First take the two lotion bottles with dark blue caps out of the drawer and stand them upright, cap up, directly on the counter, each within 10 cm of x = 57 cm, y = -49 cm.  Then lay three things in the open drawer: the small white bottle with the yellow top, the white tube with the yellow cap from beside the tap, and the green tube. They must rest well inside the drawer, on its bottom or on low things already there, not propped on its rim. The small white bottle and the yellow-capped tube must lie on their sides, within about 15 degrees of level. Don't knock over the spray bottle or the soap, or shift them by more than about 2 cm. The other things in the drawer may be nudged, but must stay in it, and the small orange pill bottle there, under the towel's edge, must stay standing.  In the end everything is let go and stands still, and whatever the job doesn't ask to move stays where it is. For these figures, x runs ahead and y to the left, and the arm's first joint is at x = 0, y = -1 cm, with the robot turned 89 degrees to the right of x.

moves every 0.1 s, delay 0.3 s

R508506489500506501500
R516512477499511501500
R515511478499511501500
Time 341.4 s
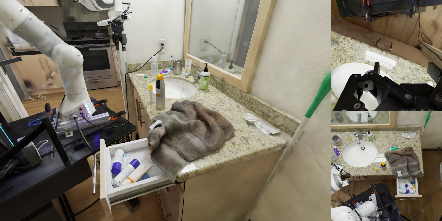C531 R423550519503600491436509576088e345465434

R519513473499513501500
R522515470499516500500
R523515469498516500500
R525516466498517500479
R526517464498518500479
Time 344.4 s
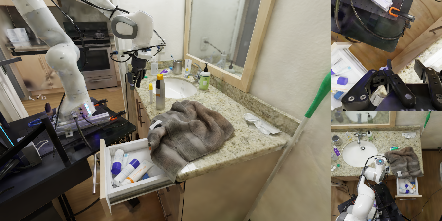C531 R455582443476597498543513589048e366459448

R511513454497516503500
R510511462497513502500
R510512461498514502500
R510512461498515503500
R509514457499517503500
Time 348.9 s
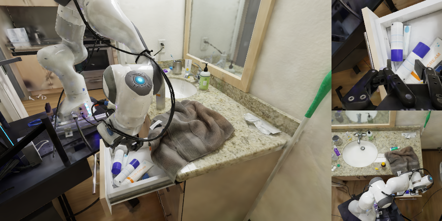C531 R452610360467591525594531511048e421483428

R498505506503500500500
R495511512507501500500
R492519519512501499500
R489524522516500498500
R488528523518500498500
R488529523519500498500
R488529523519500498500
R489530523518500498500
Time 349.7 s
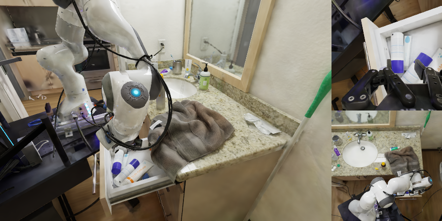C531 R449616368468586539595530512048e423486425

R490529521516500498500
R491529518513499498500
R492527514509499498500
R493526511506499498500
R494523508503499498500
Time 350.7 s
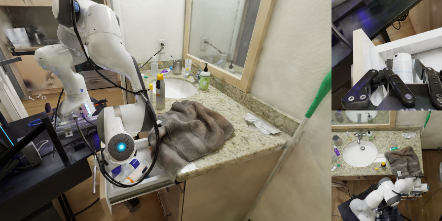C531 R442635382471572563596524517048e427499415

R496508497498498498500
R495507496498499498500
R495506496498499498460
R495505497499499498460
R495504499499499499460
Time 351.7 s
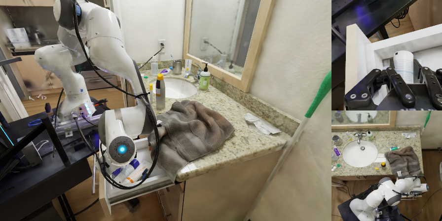C531 R442637382471573562596523517039e428500414

R495504500
R496504500
R496498500
R497492500
R497479500
R498466501
R498447501
R498430504
R496415507
R495408509
R494429510
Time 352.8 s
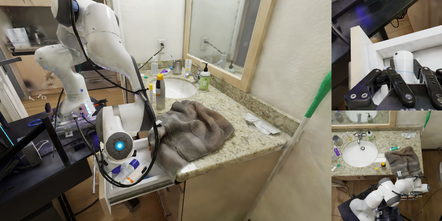C531 R443630380473574562596521517039e425495416

R493454511500500503490
R491476512500499504490
R490489511500499505490
R491492510500499505490
R493491508500499505490
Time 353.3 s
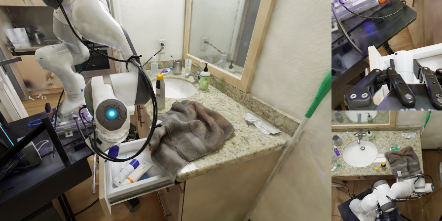C531 R444609379475574562597518517038e418484420

R495490506500499504490
R497490503
R498492501
R499495500
hold
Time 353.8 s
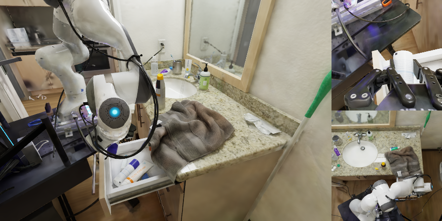C531 R442608382470573562596523518038e418483422

hold
R500502500
R500502500
R501502500
R501502499
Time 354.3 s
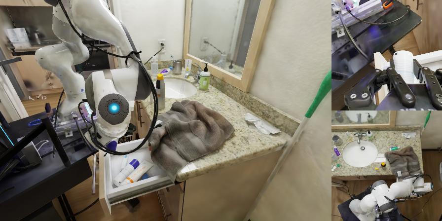C531 R441606382471573562596523518038e417482423

R501502499
R501502499
R501502499
R501502499
R501502499
R501502499
R501502499
R501502499
R501502499
R501501499
R501501498
R501501498
R501501498
R511494505495497502490
R521487511491494504490
R530480518487492507490
R535474524484490508490
R530475522485492507490
R528474522485492506490
R527474520484493506490
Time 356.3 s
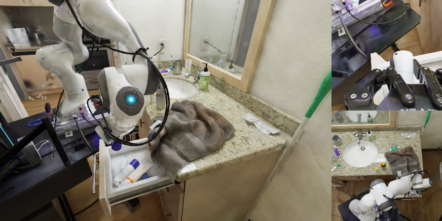C531 R449604386462576553593531522038e418481427

R525475518485493505490
R528474520484492504490
R529474521483492504490
R528475520484492503490
R530475521483492502490
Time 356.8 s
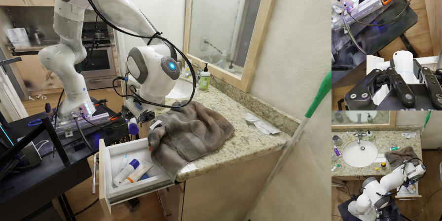C531 R461596394451580534587542526038e418477438

R530475522483492502490
R528477520484492501490
R530479522483491500490
R531481523483491499490
R529484521484491499490
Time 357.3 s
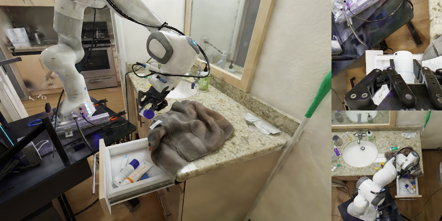C531 R473589402445583510582551526038e418475446

R531488522484491497490
R534490521484490496490
R531493519485491496490
R533495520485490495490
R536497521485490494490
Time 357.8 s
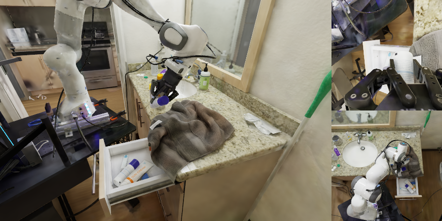C531 R486584410447584487580554525038e419475454

R533498518486490495490
R535498520486490494490
R538499520486489493490
R536499519487489493490
R537499521488489492490
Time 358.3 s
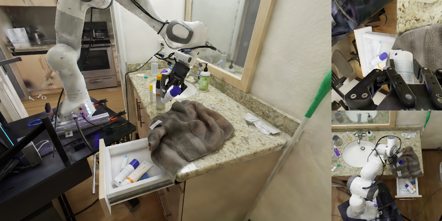C531 R497582418455583468581553526038e419476460

R539498522488488490490
R536498520489489491490
R537498521490488490490
R539499522490488489490
R536499521491488490490
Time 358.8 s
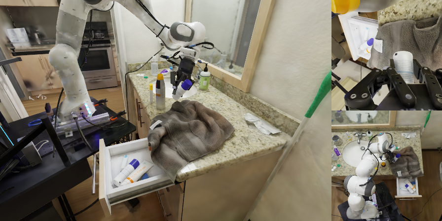C531 R512582427472581448583548530038e421478466

R537501522492488489490
R539503524493487488490
R537503522494488489490
R537507522494487489490
R538509523495486488490
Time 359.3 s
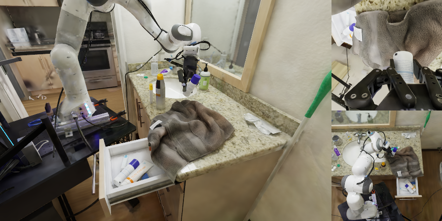C531 R526581436493578437584539539038e422479471

R537511522495487489490
R536514522497487489490
R537516522497487489490
R538517522498486488490
R539519522498486488490
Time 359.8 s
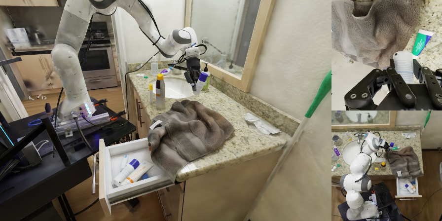C531 R540585445515574435581528551038e424482475

R539521523499486489490
R538521522499486489490
R537523522499487490490
R534523520500488490490
R529519517500490492490
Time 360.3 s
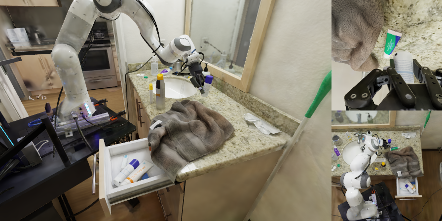C531 R552592453535571439575517564038e427487478

R524517513499492494490
R520515511499493495490
R517512509499494495490
R513511507499496496490
R509510504498497497490
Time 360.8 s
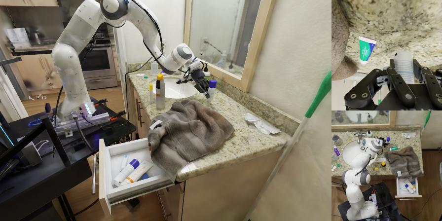C531 R562602459549569446568509573038e432495481

R507508503498497498490
R505505503498498498490
R505505503498498498490
R504505503
R504506502
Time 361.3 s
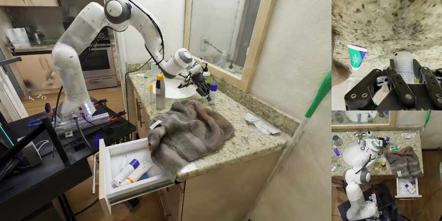C531 R565607460552568447566507575038e435499482

R503506502
R502506502
R501506502
R501506502
R500506502
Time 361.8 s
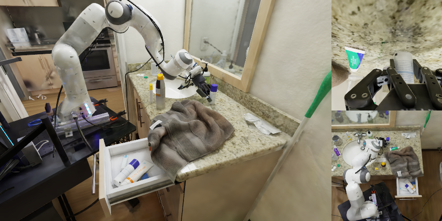C531 R565607461552567447566507575038e435500483

R500506502
R499506502
R499506502
R499506502
R499502502
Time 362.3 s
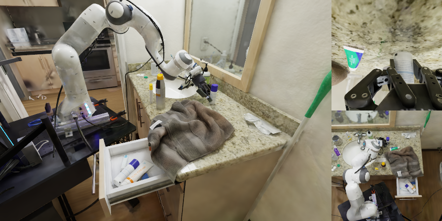C531 R566607461553566447566508575038e435501484

R499499502
R499499502501499501525
R499499502501499501525
R499499502501499501525
R499499501500499501518
R499498501500500501509
R499498500
R499498500
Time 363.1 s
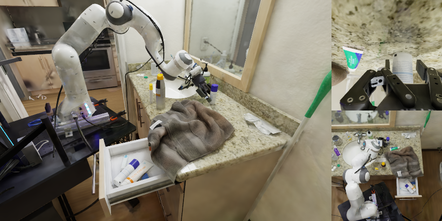C531 R566607461554566447565507575063e435501484

R499498500
R499498500
R499498500
R499498500
R499498500
R495492503
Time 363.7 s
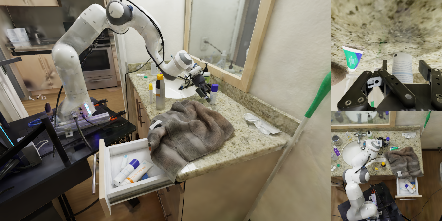C531 R566607461554566447565508576063e435501484

R492486506
R487478509
R481473511
R478465511
R476458510
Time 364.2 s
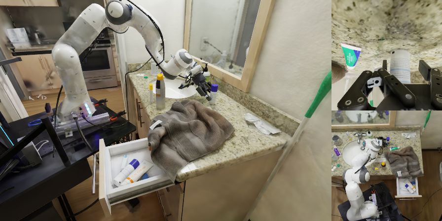C531 R567604463554566448564507576063e434499484

R478447506500501502495
R480439503500501502495
R482432499500501502493
R483428498
R483427498500502502494
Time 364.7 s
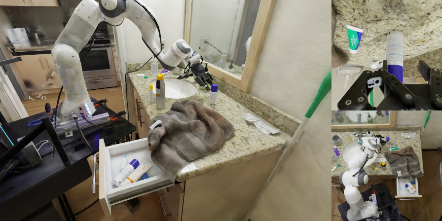C531 R564587467555565448564507577058e427490482

R484428499
R485429500501501502493
R487430500
R490452499
R492475499
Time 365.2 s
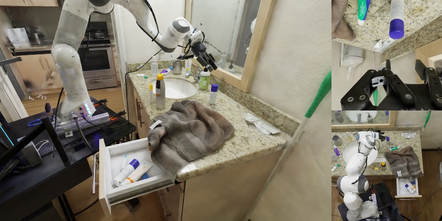C531 R563557467555565448564507576051e418478477

R495495500
R496506500
R497508500
R497507499
R498506499
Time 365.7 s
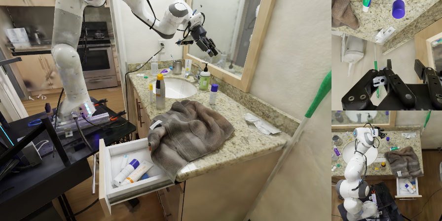C531 R561544467555566449564506577048e412473474

R499504500
R500502500
hold
hold
hold
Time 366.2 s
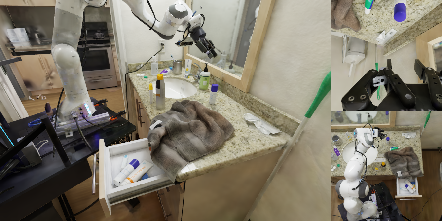C531 R560546467554567448564508576048e412473474

hold
hold
R501500498e501501501
R499502493499500502500e501500498
R497505485497498504500e500499495
R494508474496497507500e500497490
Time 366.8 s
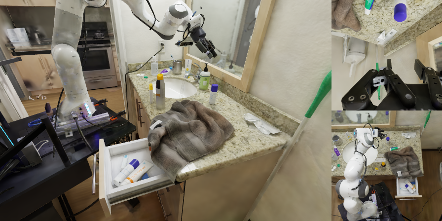C531 R560545466554566448565507576048e413473474

R491511463495494510500e498495485
R486513452494492512500e496493480
R481515447494490514500e493490476
R475516444494488516500e489488472
R469516442494486517500e485485469
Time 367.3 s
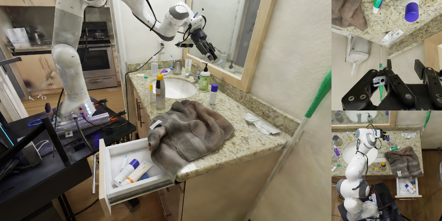C531 R558549456549567444563517576048e413473472

R464516439495484519500e481484467
R458516438494482520500e477483467
R453516437494481520500e474482467
R448517439495479521500e470482468
R444517441495478521500e467482470
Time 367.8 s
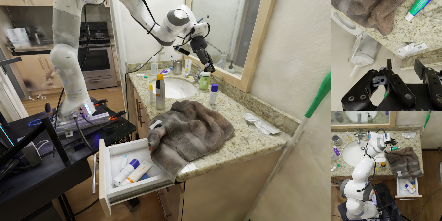C531 R550556433539572443550535579048e412471464

R439516443495476521500e464483472
R436515447495475521500e462483474
R433515451495475521500e459484478
R431514456495474520500e458484481
R429513460496473519500e457485485
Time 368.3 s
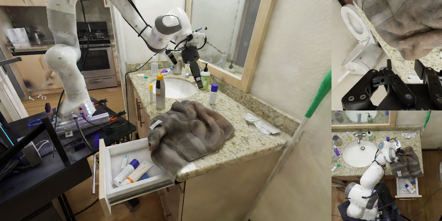C531 R531565406528578445521551583048e406467454

R428512465496473519500e456486490
R428511470496473518500e456487494
R430509475497473517500e457488498
R432509481497474516500e458489501
R434508485497474515500e459491504
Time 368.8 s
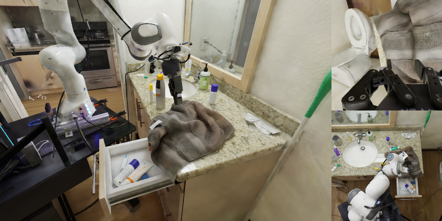C531 R506574385519583448482555582048e395463447

R437507488498475514500e461492507
R440507492498476513500e464493510
R444505495498477512500e466494512
R449504498498478511500e469495514
R455503500498480509500e472495515
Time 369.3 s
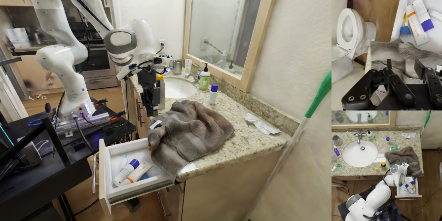C531 R478582374512587452446546571048e384460445

R461501501498482507500e475496515
R466500502498484506500e478497515
R473498502498485505500e480497515
R480496503497488503500e483498513
R487494503497490501500e486498512
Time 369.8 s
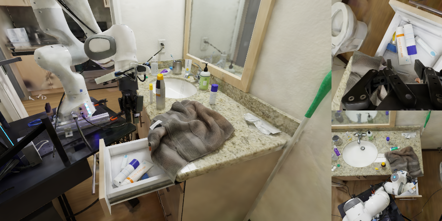C531 R461586372508589455428536559048e377459447

R494493504497492499500e489499510
R498492503498494499500
R500492502498495498500
R501492502498495498500
R501492502498496498500
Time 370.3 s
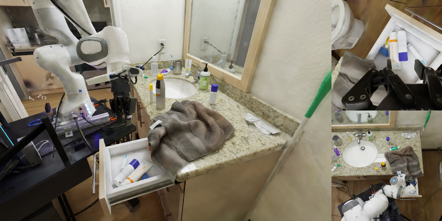C531 R455587372508589455422533553048e375459449

R499493502498496498500
R499495501498498499500
R499497501
hold
hold
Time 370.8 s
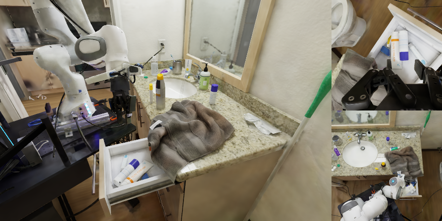C531 R456586373510588454421535550048e374459450

hold
R501502499
R501502499
R501502499
R501502499
R501502499
R501502499
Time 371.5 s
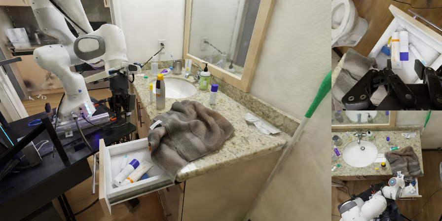C531 R455585373511588454420536549048e372458451

R501502499
R501502499
hold
hold
R502500499
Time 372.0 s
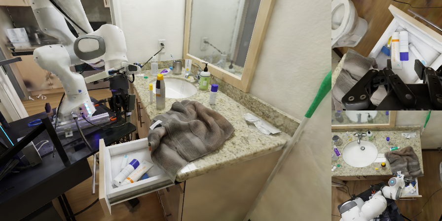C531 R455585373511588454421536549048e372459451

R502499499
R502499499
R502499499
hold
hold
hold
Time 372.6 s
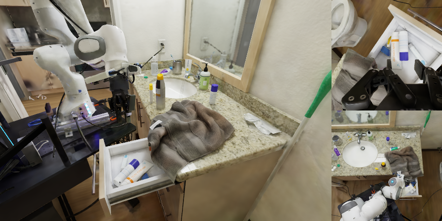C531 R455586373511588454421536550048e373459451

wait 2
R501508500
R501516499
R501526497
R502534495
R503539494501499500500
R504541493
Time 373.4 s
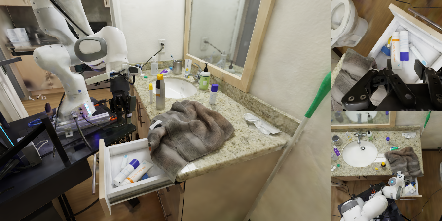C531 R456588373511588453421536549048e375459449

R505542493
R506542493
R507542492
R507542492
R506542491500500500500
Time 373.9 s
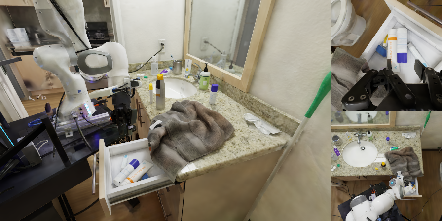C531 R455603372511588453420536548048e386462438

R506542491
R506541491
R506540491
R507538490500500500505
R508536489500500500505
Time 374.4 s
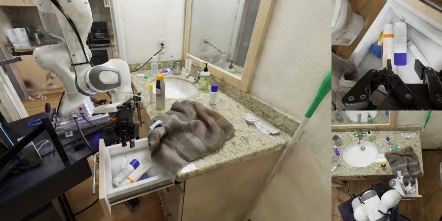C531 R456617371511588453419535547048e396468429

R509532488
R509529488
R509524488
R508520487
R506516488
